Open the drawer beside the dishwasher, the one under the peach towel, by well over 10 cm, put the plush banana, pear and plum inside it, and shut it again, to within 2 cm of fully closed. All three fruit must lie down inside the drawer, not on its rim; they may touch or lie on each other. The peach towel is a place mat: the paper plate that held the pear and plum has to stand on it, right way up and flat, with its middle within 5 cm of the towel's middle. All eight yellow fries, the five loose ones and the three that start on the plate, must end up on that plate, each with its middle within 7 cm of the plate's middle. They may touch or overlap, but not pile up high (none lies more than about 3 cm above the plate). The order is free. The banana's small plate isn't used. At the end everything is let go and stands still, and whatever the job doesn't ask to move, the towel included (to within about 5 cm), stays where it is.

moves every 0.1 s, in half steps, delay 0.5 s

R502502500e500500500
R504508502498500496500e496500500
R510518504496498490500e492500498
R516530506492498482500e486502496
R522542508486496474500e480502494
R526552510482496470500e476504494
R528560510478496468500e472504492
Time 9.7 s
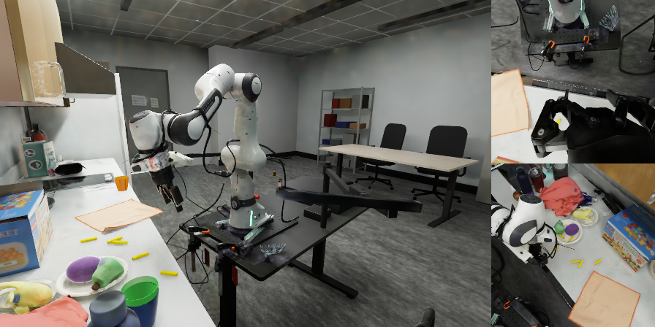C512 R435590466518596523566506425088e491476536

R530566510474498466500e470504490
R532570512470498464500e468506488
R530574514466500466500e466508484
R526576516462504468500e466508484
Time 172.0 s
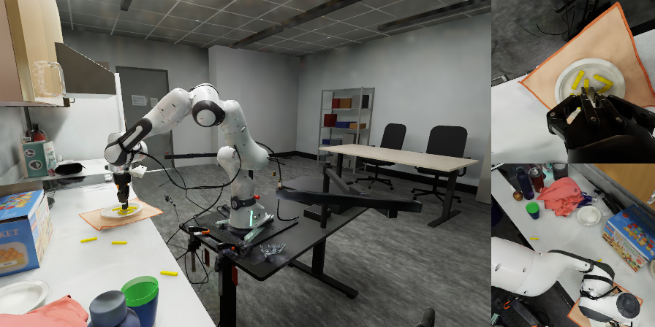C512 R358615531500600500523500403019e461496505

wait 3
R502472496
R504444490500504500500
R516440462500508500500
R531446432498510496500
R541460417498512496500
R547480411500512494500
R553492413500512494500
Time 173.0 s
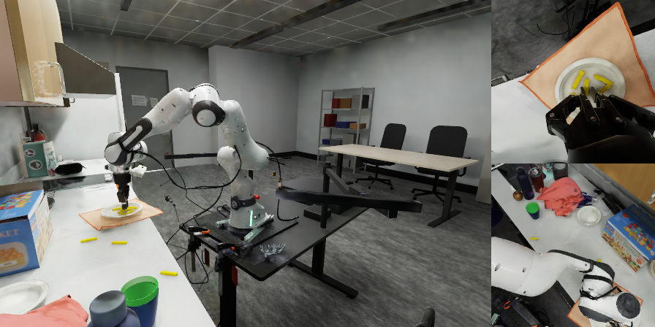C512 R357614531499600500523500403021e462495505

R555500415502512494500
R555502417502512494505
R553502417502512494505
R551500417500512496500
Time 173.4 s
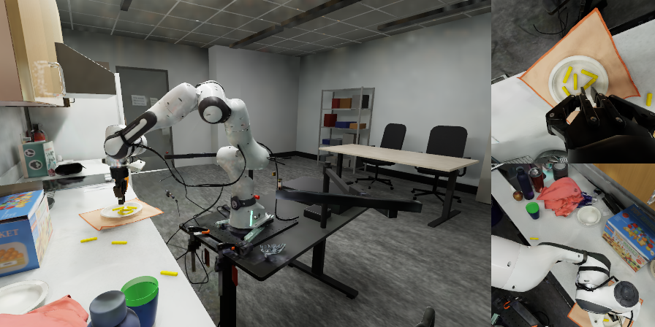C512 R358606522497600499520500402021e468493504

R549500419500512496500
R549500417500512496500
R547500417500512496500
R547502415500512496500
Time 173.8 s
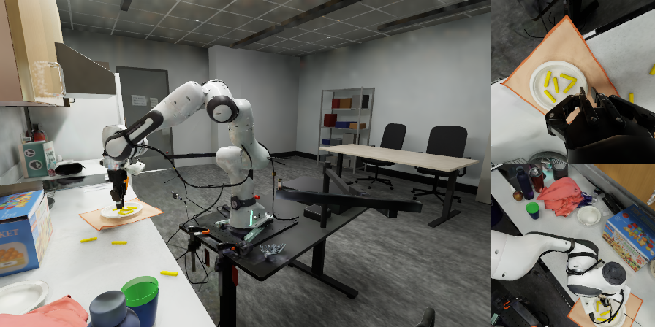C512 R364606506498600499515500401026e475492501

R545502415500514496500
R543502415500514496500
R541502415502514496505
R537502414502512496505
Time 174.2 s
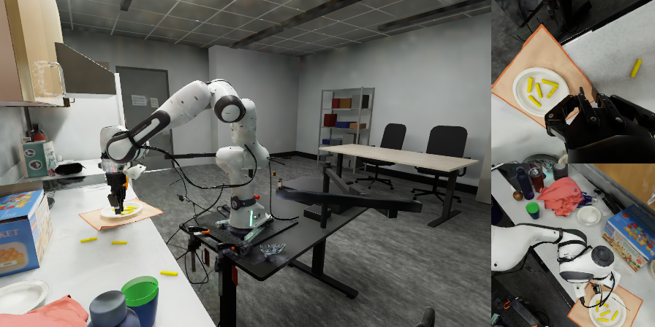C512 R369606494498600500512500401026e480492499

R533502418504512498500
R525502434504510498500
R521504446504510498500
R517504456504510496500
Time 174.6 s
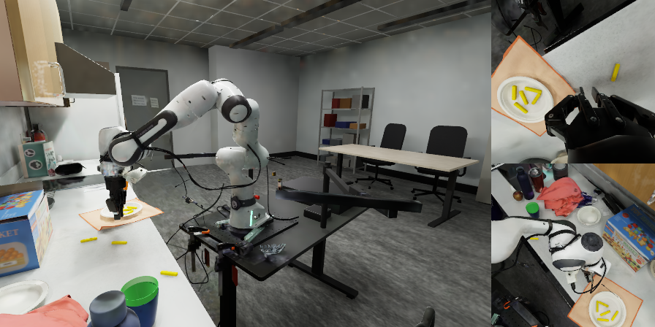C512 R375606481498600499508499400027e484492497

R514504462502508496500
R514504466502508496500
R514504470502508498500
R514504472502506498500
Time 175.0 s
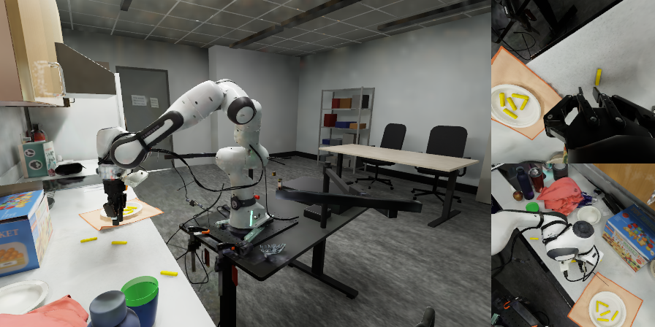C512 R380606469498600499505499400031e488493495

R512504472502506496500
R512504474504506496500
R510504474504506496500
R508504480504506498500
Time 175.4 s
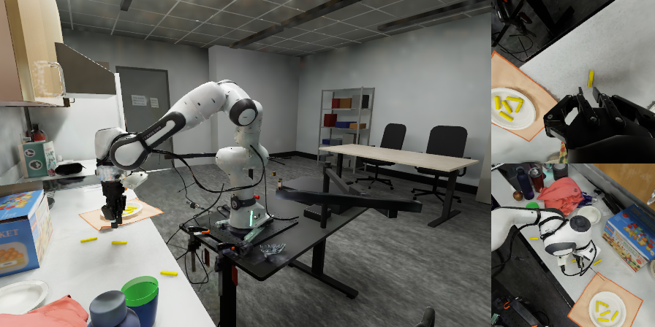C512 R382606464498600499502499400031e489494493

R508506486502506498500
R508506490502504498500
R506506494
R506506494
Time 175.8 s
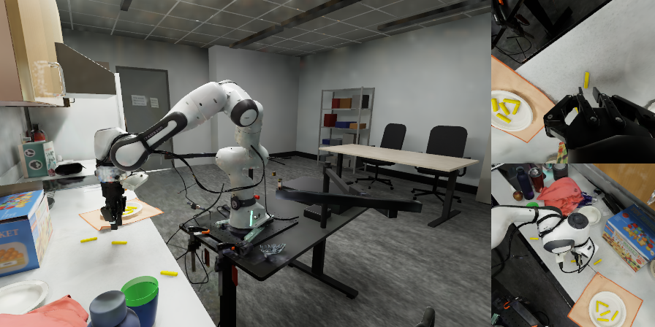C512 R383606461498600499501499400031e490495493

R506504494
R506504496
R504504496
hold
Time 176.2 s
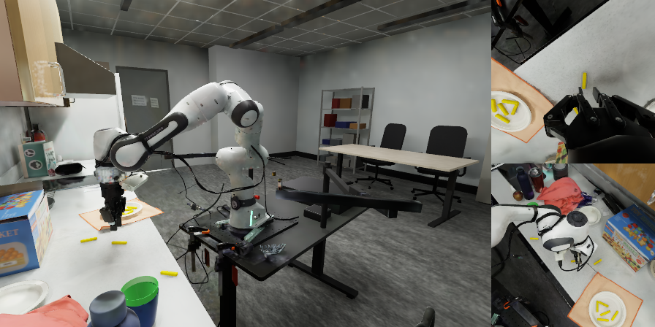C512 R383606460498600499501499400031e491495492

hold
hold
hold
hold
hold
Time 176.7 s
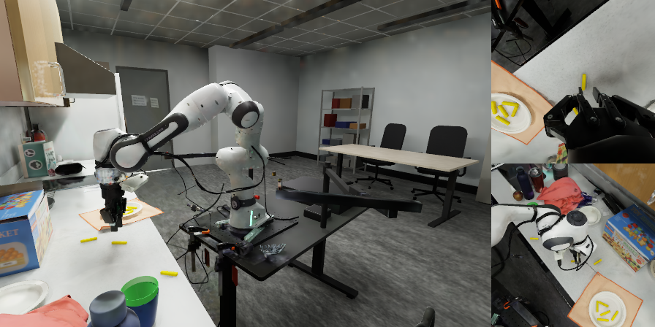C512 R384606459499600500500500400031e491496491

R500510500
R500524500
R502540500
R500550504
R496552506
R492544508
R490538508
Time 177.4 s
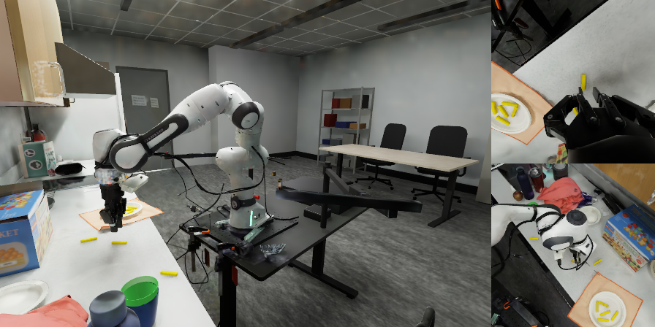C512 R384607459499600500499500400031e491497491

R490530508
R490528508
R490526508
R492526508
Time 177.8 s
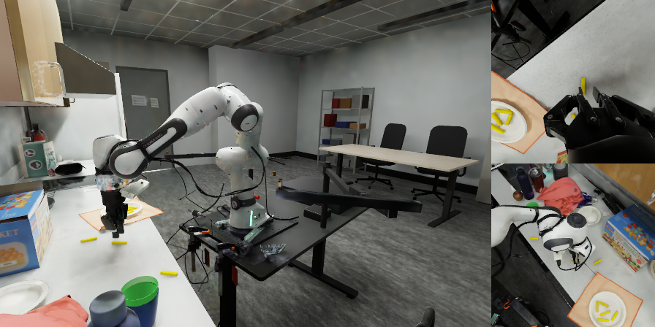C512 R386612458501600500498500400031e490498489

R492526508
R492520508
R492516510
R492510510
